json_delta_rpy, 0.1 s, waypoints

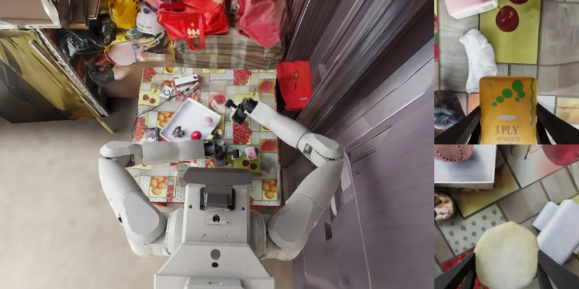R 639 -101 89, 15 30 -94, 88 -47 -1, 60. L 379 -39 81, 0 -35 -94, -100 -4 2, 51. Camera 21 -1 1416, 32 1 -95, 2 -100 0

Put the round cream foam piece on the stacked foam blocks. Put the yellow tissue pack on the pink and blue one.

{"right": {"position": {"x": 39.8, "y": -15.4, "z": 1.1}, "rotation": {"roll": 0.0, "pitch": -0.3, "yaw": -3.4}, "grip": 0.53}, "left": {"position": {"x": 26.1, "y": -50.5, "z": 6.8}, "rotation": {"roll": 0.6, "pitch": -1.4, "yaw": 11.4}, "grip": 0.38}}
